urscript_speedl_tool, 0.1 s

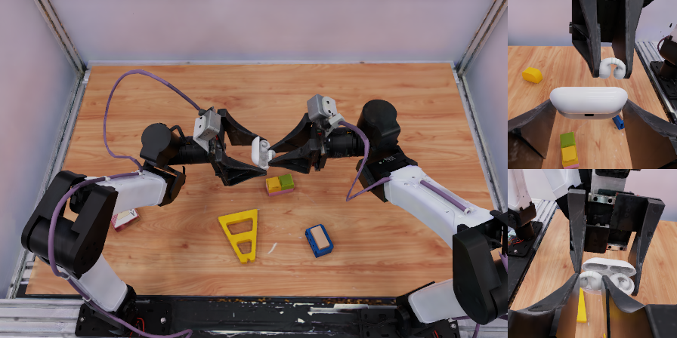R 21 673 423, -100 -1 -6, -6 -8 99, 25. L -6 708 445, 99 -14 -3, -3 -2 -100, 69. Camera 943, -2 86 50, 100 3 0

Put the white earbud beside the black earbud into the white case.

speedl(in_tool([0.002, 0.001, 0.003, 0.03, 0.01, -0.01]), a=5) # right
rq_move(255) # right
speedl(in_tool([0.000, 0.000, 0.000, 0.00, 0.00, 0.00]), a=5) # left
rq_move(178) # left
